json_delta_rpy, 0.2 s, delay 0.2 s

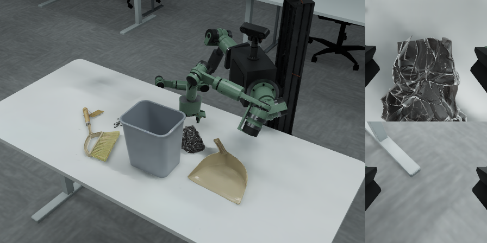R 735 -431 -419, 75 1 -66, 0 -100 -1, 75. L 496 370 81, -3 -37 -93, -100 9 0, 75. Base. Head 41 17. Camera 905 2051 1357, -18 -79 -59, -98 22 0

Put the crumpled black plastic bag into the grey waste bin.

{"left": {"position": {"x": 0.2, "y": -0.5, "z": -8.2}, "rotation": {"roll": 0.1, "pitch": -0.2, "yaw": 0.0}}}
